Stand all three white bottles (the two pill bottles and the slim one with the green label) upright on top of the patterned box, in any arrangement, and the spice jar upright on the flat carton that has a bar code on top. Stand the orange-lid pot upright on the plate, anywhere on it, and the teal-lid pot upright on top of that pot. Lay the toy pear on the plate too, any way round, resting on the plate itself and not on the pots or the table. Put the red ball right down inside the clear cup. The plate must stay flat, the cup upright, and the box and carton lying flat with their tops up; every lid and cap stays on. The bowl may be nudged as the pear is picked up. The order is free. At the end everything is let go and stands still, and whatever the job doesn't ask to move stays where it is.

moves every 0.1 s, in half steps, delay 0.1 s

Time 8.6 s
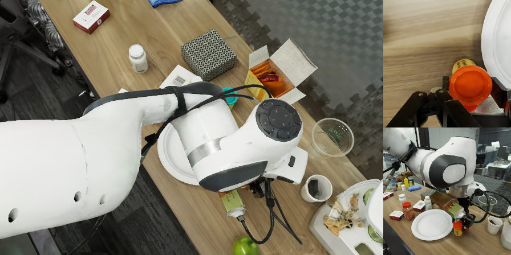C568 R531697299501600501461499592051e430580258

R443444568
R439472576495502504490
R451490556493504504490
R457496554492504502490
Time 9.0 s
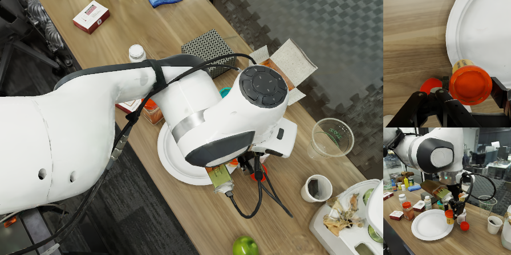C568 R524690310501600503459498591051e425576259

R462494555492504502490
R460492563494504500490
R469492551494506500490
R471504550494506500490
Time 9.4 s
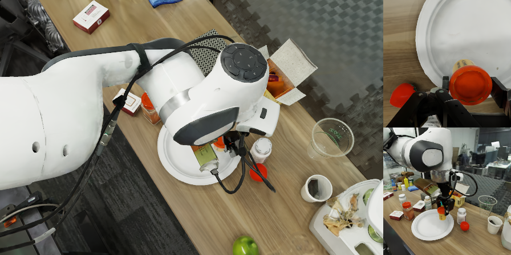C568 R517690320499600503458497591051e423576262

R477512544492506500490
R481518543493506498490
R486520539493506498490
R498524528493506498490
